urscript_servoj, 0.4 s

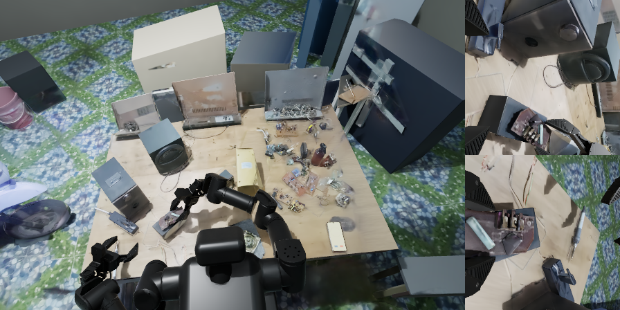R joints -59 -3 72 -67 -15 20 66, 389 241 110, -32 64 -70, 88 48 3, 63. L joints 35 8 62 -134 7 37 -75, 266 447 167, 76 -31 -56, -38 -93 0, 108. Camera -136 -41 1393, 56 -4 -83, -10 -100 -2
servoj([-1.0344, -0.0500, 1.2516, -1.1669, -0.2643, 0.3457, 1.1442]) # right
rq_move(106) # right
servoj([0.6108, 0.1447, 1.0837, -2.3465, 0.1173, 0.6449, -1.3016]) # left
rq_move(0) # left

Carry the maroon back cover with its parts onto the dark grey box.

servoj([-1.0306, -0.0287, 1.2570, -1.1399, -0.2588, 0.3383, 1.1372]) # right
rq_move(132) # right
